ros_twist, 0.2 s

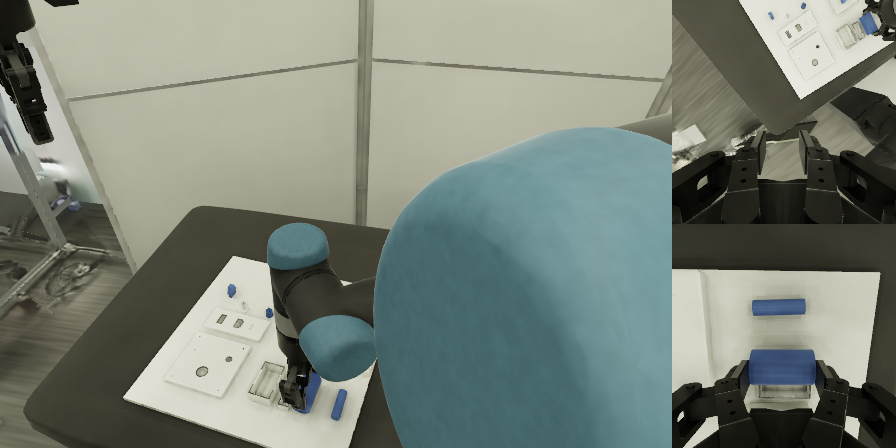R 305 114 50, 0 0 -100, -99 13 0, 55. L 326 440 465, -1 1 -100, -65 -76 0, 30. Camera -123 -12 700, 79 14 -60, 18 -98 0

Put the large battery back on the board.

right_twist: {linear: {x: 0.003, y: -0.001, z: -0.012}, angular: {x: 0.00, y: 0.00, z: 0.00}}
right_gripper: {position: 0.014}
left_twist: {linear: {x: 0.000, y: 0.000, z: 0.000}, angular: {x: 0.00, y: 0.00, z: 0.00}}
left_gripper: {position: 0.030}
